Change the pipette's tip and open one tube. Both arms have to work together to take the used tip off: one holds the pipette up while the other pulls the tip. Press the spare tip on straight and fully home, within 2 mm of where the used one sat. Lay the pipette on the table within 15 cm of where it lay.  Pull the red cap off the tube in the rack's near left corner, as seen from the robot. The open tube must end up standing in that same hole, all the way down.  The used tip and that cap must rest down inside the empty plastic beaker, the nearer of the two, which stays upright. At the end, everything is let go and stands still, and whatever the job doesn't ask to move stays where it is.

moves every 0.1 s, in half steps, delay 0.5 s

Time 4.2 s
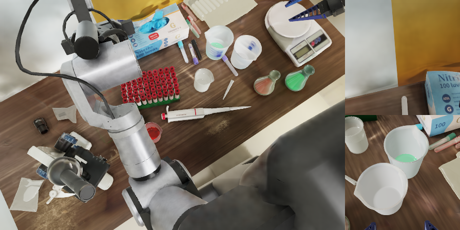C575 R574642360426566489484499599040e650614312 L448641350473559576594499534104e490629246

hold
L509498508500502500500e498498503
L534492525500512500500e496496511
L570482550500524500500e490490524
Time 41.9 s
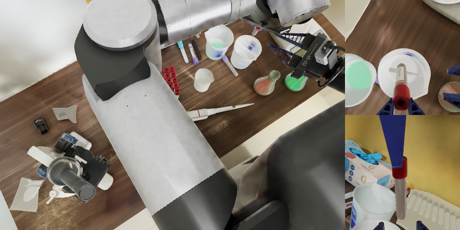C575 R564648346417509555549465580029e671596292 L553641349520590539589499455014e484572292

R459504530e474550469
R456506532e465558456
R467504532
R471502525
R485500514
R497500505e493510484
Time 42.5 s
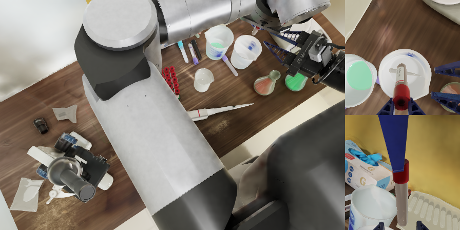C575 R558649349416509554548465580029e668601291 L553640349520590539589499455014e484571293

Re496506484
R503504502
hold
hold
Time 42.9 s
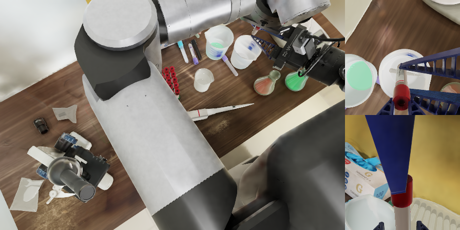C575 R553649353417509555549465580029e664609286 L553640349520590539589499455014e484571293

Re496504486
R500500500498502499470e496504486
R502502501498502499470
R499498497500500500484
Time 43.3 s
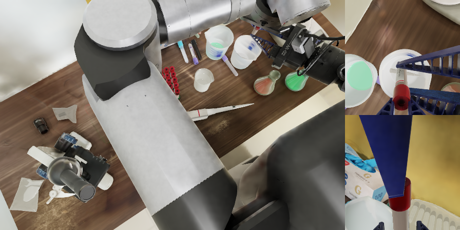C575 R552649354417508555549465580029e663610285 L553640349520590539590499455014e484571292

R498498499501500498490
R498498499500500500490
R498500499500500500490
R499510502
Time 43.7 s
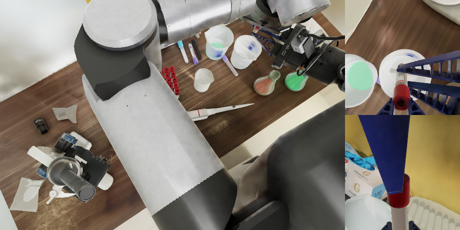C575 R553650354417509556549465580014e662610283 L553640349520590539590499455014e484571292

R501520505
R505528507
R507530509e494508503
R504518505e492508493
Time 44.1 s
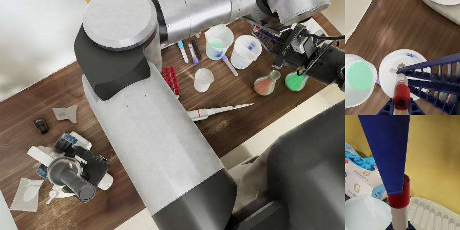C575 R553649354417509556549465579010e662610283 L553640349520590539590499455014e484571292

R505510503
R505502503
R502502504
R502502504
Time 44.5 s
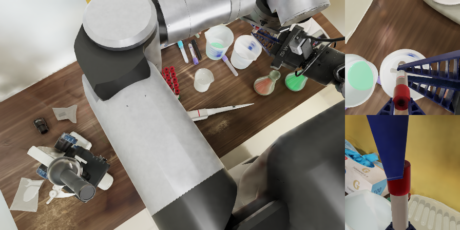C575 R553653355417509555549465580010e662611286 L553640349520590539590500456014e484571292

hold
hold
hold
hold
R519498488
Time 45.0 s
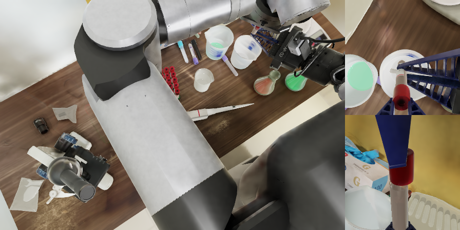C575 R553654355417509555549464580010e662611285 L553640349520590539590500456014e484571292

R535496476
R560494457
R577492443
R582496439e543430479 L503520499
R578494442e535434476 L503540499
R561494459 L504574498
R540496472 L503594499
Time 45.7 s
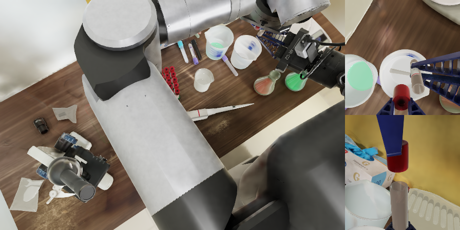C575 R559653352418509556550464579010e665607284 L553640349520590539590500456014e484572292

R518498485 L504602498
R506502494 L503600502
L506584506
L504568509
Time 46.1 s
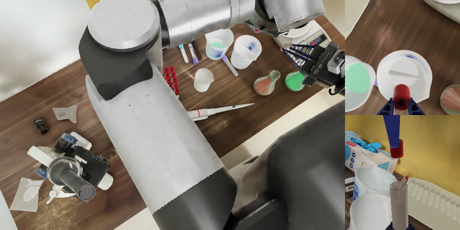C575 R575652341417509556549464579010e673594282 L554646350520590540589500455014e485575292

L506558517
L507558520
L505550519
L503540515
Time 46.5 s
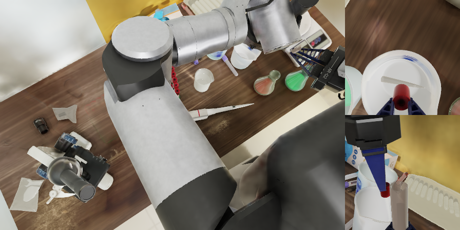C575 R578652339418510556549464579010e675590281 L555664350520590539589500455014e488585292

L499522509
L499510502
L497504501
hold
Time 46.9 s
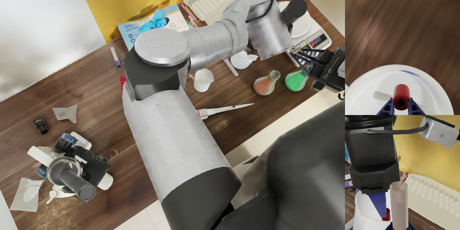C575 R578652339417510556549464579010e675590281 L558676354520590539589499455014e494591292

hold
hold
hold
hold
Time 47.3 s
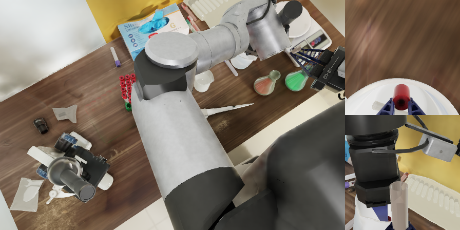C575 R578652339417510556549464579010e675590281 L558679355520590539590499456014e496593292

hold
L500500500500500500514
L500500500500500500505
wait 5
L497482494
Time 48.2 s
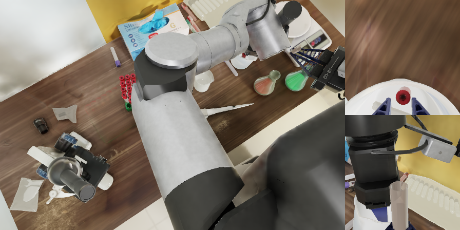C575 R578652339417510555549464579010e675590281 L558680355520590539590499455020e497593292

L494464490
L494430487
L493408484
R482502510 L493388489
R466504522 L493380491
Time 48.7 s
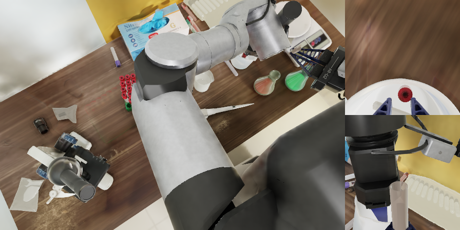C575 R578652339417510555549464579010e675590281 L558680355520590539590499456019e496592292

R438502542 L494388494503502499505
R418504556 L496402495502502501505
R413500561 L498430496502502501505
R420502557 L498450499
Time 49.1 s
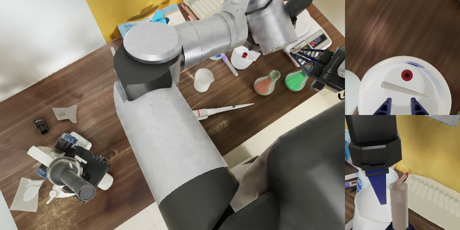C575 R577652339417510555549464580010e673593281 L555663351519590538590499456019e489584292

R441504542 L498476499
R459502530 L501488503
R482502515 L502510504
R494498506 L504522509
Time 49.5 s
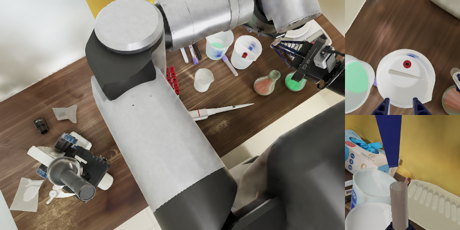C575 R565654347417510555549465580010e669601282 L554646350520590538590500456023e485575293

L507530509
L507528509
L504516505
Re496504491 L502506501
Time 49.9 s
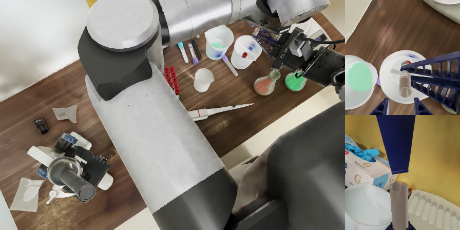C575 R554654355417510555549464580010e661611284 L553642350520590539589500455024e485573293

Re496504491
hold
hold
hold
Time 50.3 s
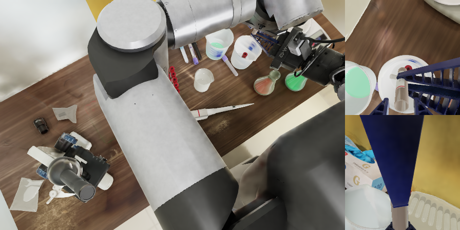C575 R553654355417509555549464579010e661612284 L554647352520590539589500455024e486575293

hold
hold
hold
hold
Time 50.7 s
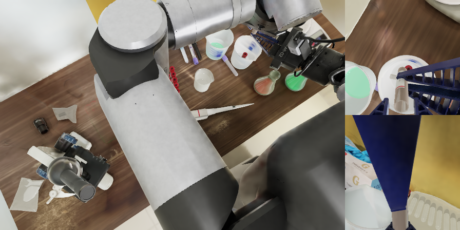C575 R553654355417509556549464579010e661612283 L554647352520590539589500455024e486576293

L500500500500500500476
L500500500500500500476
L500500500500500500488
L500500500500500500490
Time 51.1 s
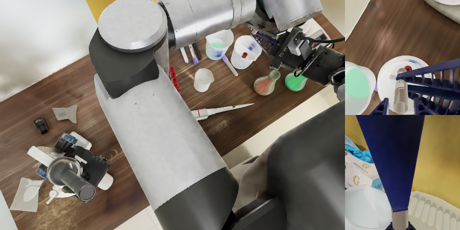C575 R553654355417509555549464579010e661612283 L554647352520590539589500455024e486576293

L500500500500500500490
L500500500500500500490
R500500500500500500515
R500500500500500500515
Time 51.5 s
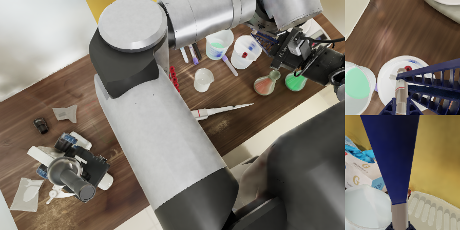C575 R553654355417510555549464579010e661613283 L554647352520590539589500455011e486576293

R500500500500500500512
hold
hold
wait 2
R514498492
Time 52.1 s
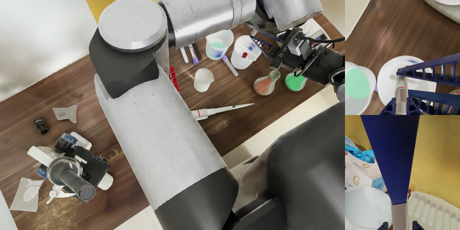C575 R553654355417510555549464579023e661612283 L554647352520590539589500455011e486576293

R529496482
R547492467500500500506
R559486458500498500506
R561484455498498499511 L482492492
R559480458498500499508 L465484484
R543482470500500500507 L434478470497500501490
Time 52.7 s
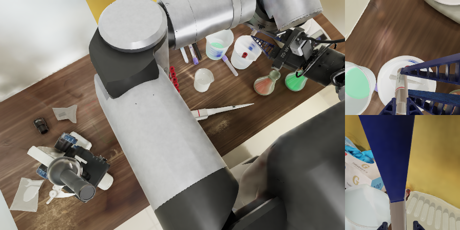C575 R556654354417509556549464579024e663609282 L554647352520590539589500455011e486576293

R531488479 L416478458496502502490
R515494490 L396490453491502507490
R505500496e501498491 L392500446489504507490
Re498502492 L386504445488504509490
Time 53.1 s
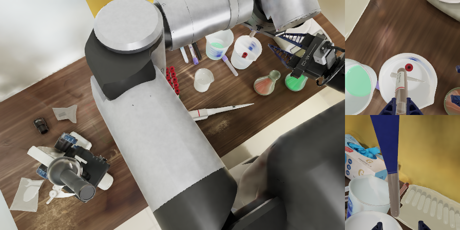C575 R567651346417509555549465580034e670600281 L552646351520590539589500455011e483575292

L387504443488504509490
L388502446489504507490
L385504447486504508490
L385504447486504508490
